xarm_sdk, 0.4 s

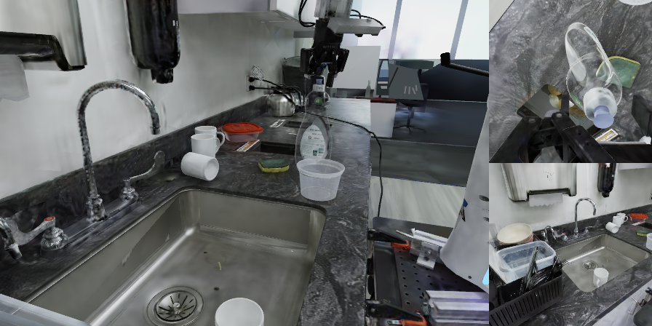R 372 -271 404, 12 -13 -98, 72 69 0, 60. Camera 263 647 487, 32 -89 -33, -94 -34 0
arm.set_servo_cartesian([371.5, -270.6, 403.9, -179.9, 9.9, 134.0])
arm.set_gripper_position(610)

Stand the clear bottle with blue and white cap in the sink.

arm.set_servo_cartesian([372.6, -272.4, 401.9, -179.9, 9.9, 134.0])
arm.set_gripper_position(569)
